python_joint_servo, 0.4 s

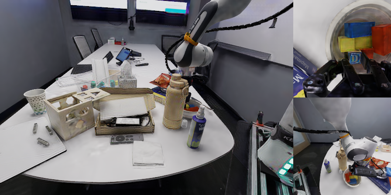R joints -19 19 -2 -138 11 148 -74, 420 -156 48, -13 14 -98, -66 73 19, 29. Camera 195 554 443, 50 -74 -45, -82 -57 5
arm.servo_j([-0.329, 0.329, -0.042, -2.405, 0.187, 2.574, -1.284])
arm.gripper.move(0.029)

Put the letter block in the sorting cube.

arm.servo_j([-0.330, 0.328, -0.041, -2.405, 0.191, 2.565, -1.286])
arm.gripper.move(0.001)
